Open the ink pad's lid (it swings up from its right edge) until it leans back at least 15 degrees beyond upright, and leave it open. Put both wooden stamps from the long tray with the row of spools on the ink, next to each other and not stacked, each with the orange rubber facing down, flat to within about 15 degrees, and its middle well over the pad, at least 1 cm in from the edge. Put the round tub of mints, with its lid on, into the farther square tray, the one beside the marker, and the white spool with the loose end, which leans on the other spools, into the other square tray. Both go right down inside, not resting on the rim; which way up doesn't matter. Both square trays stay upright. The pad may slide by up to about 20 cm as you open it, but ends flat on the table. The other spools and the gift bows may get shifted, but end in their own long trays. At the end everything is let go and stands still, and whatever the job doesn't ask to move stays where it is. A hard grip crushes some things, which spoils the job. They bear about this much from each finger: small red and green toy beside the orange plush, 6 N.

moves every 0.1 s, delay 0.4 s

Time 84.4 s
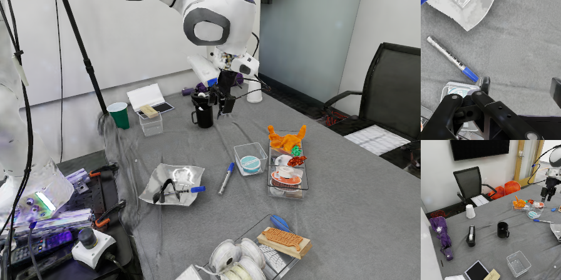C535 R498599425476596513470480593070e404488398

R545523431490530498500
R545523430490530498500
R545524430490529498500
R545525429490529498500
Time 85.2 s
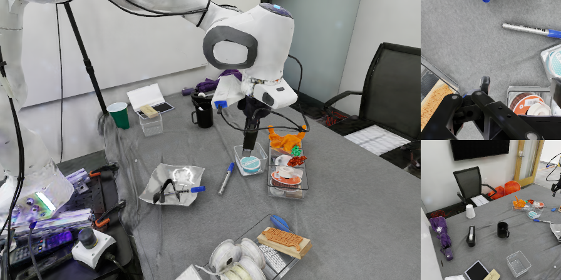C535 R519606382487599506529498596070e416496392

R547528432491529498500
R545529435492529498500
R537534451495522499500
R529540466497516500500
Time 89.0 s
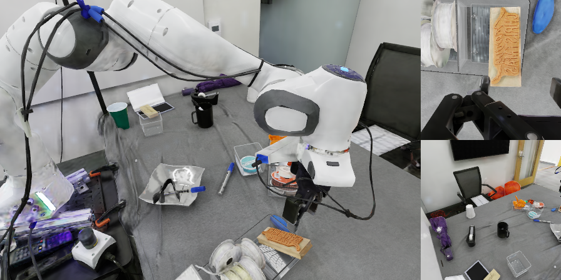C535 R542626340491599493578511562070e438527379

R513530487506497499500
R513528496502497499500
R513525502
R512519504
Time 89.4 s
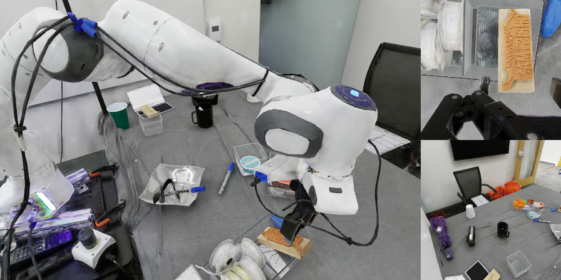C535 R540632333489599506576504564070e438531373

R511517502
R510516500
R509517499
R509518499
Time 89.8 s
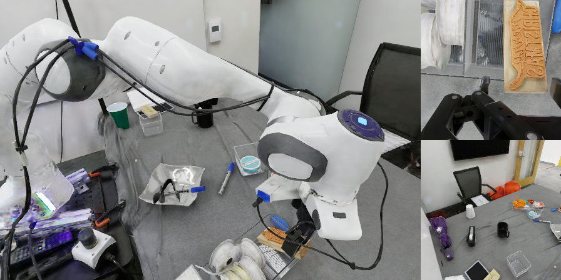C535 R540638333489599509576503565070e439537369

R509519499
R510517498
R511514498499499498500
R511512498499499497500
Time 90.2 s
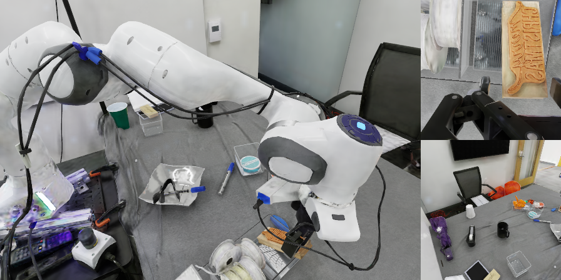C535 R540640333488599509576503565070e440538369

R511510497499499497500
R511509497499499497500
R510509497499499498500
R509509497
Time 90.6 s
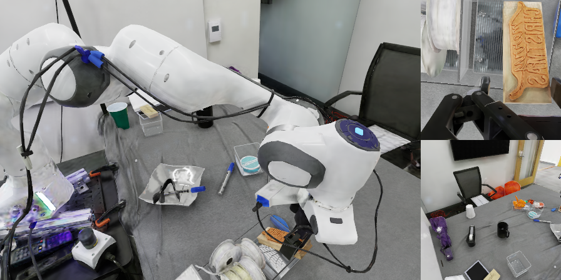C535 R540642334488599509576503565070e440539369

R508507496
R505503496
R503500497
R501498498
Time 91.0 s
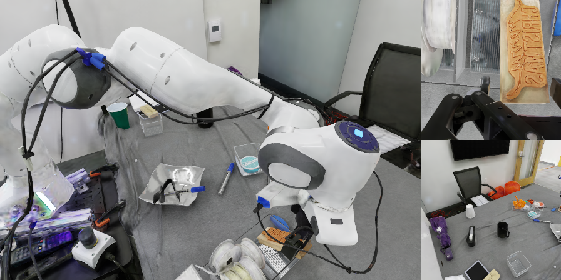C535 R541643334489599509575502566070e440541369

R500497499
R498497500
R497499501
R497499501
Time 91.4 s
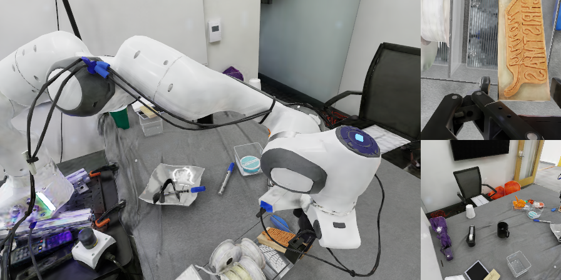C535 R543645333490599508575502566070e441544368

R497499502
R497499502
R497499502
R497499501
R498499501
R498499501
hold
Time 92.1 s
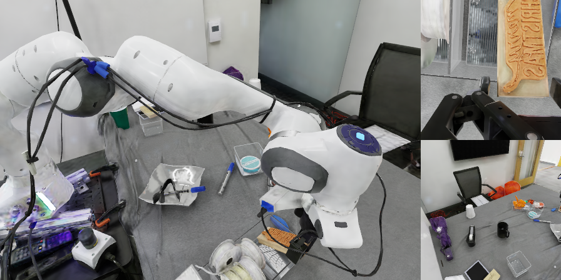C535 R543644332490599508575502566070e441544368

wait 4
R499499501500500500460
R499499501500500500460
R499499501500500500460
R499499501500500500460
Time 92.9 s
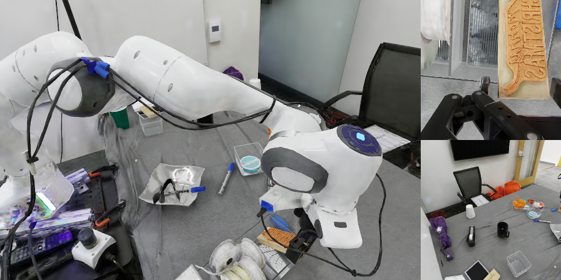C535 R543644333490599508575502566070e441544368

R498502500500500500460
R499502501499500500460
R500502501499500500460
R500502501
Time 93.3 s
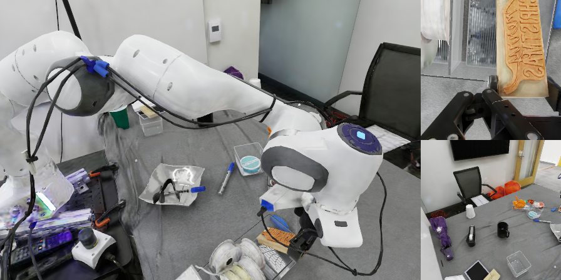C535 R543643333490599508575502566053e441544368

hold
hold
hold
R501486500
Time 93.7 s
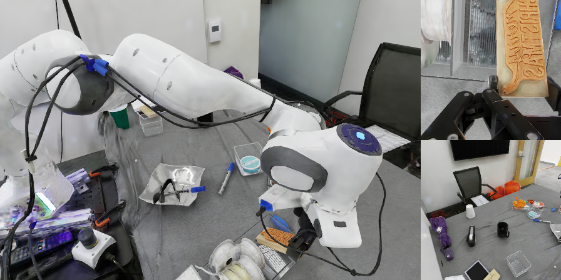C535 R542644333490599508575502566053e441543368

R501470500
R500443500
R499419499
R491412511501496501490
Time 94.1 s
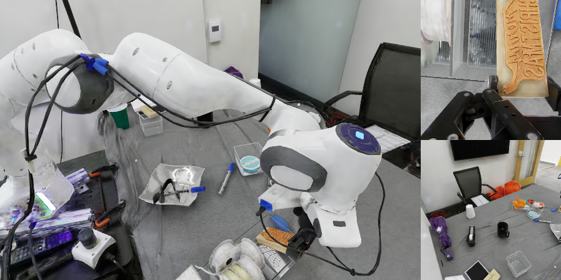C535 R542644333490599508575502566053e440542369

R483415523502493501490
R472435543504484502490
R464455558505477502490
R457469570507473502490
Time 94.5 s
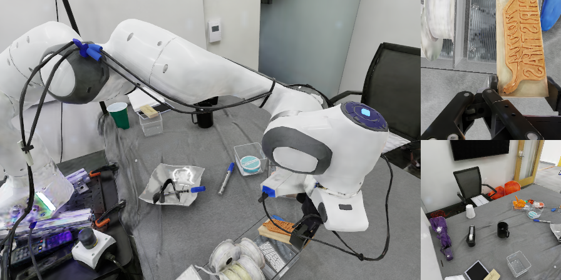C535 R544628334491599508574501567053e439534371

R454476576507471502490
R455477575507470500490
R456476573507470499490
R457474571507470499490
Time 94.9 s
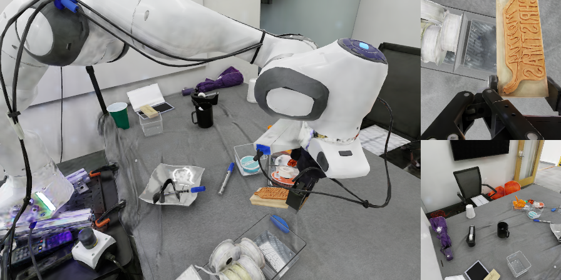C535 R538612350488599511560499580053e433518377

R458472569507470498490
R461472568507470498490
R463472567507471497490
R465474566507471497490
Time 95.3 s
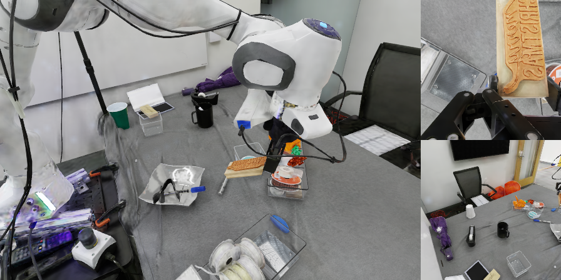C535 R525608376482597514532492594053e424504385

R466475565507471497490
R467477565507471497490
R467478564507471497490
R468480564507471498490
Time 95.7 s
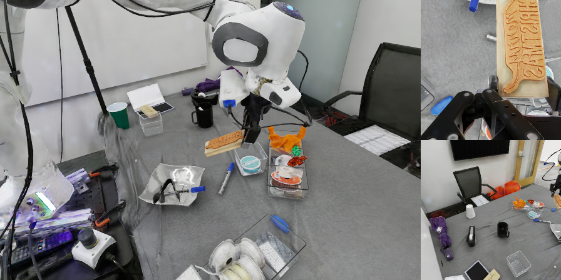C535 R512602401476596516501484599053e415495391

R468481564507471498490
R469483564507471498490
R469484564507472498490
R471485561512475495490
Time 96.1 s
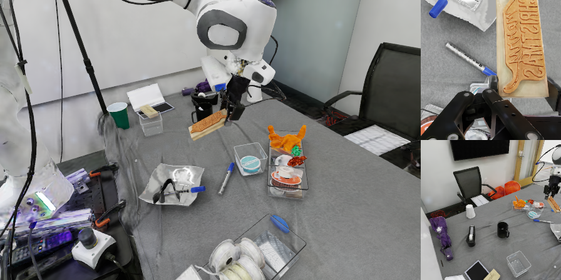C535 R500598425472595516471475592053e409490395

R473486559517478493490
R475487559522482491490
R476488558524484490490
R476489559525484489490
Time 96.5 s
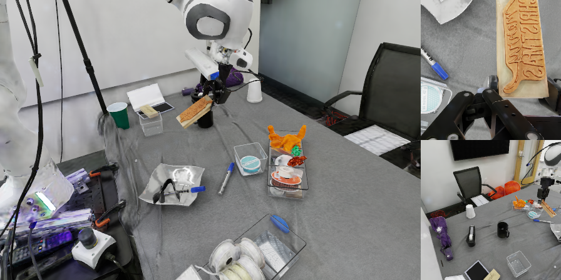C535 R487597448467593514444469577053e404488399

R475489560525484489490
R475491562525484489490
R476491563525485489490
R477493564526485489490
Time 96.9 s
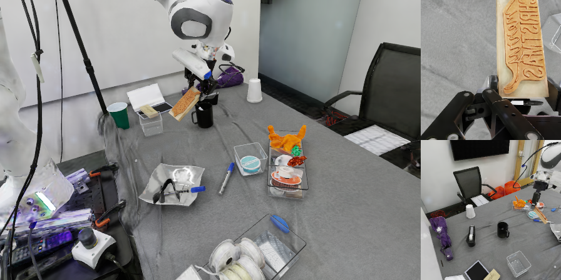C535 R475596468469591528428458555053e399485401

R477493565526485490490
R478494565526484490490
R479495567526484490490
R481498570526485490490
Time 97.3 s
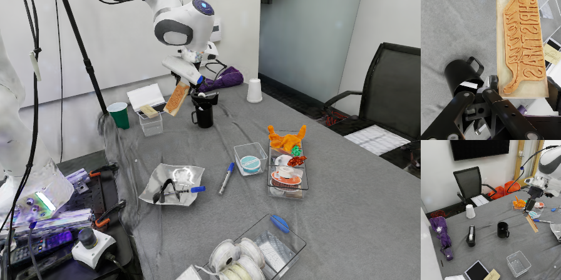C535 R462598488469584544416454529053e395484402

R482500573527485490490
R483501574527485490490
R485500576527484491490
R487498579528485491490
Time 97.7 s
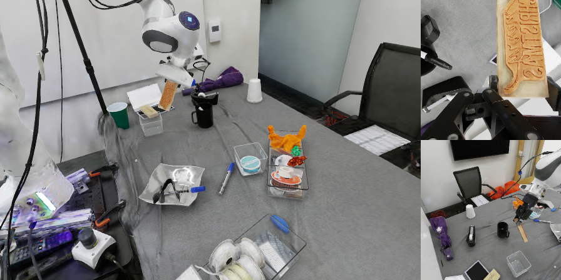C535 R448599507466575557409458502053e395485406

R490497583529485492490
R491497585529485492490
R491498586529485492490
R494501584530486493490
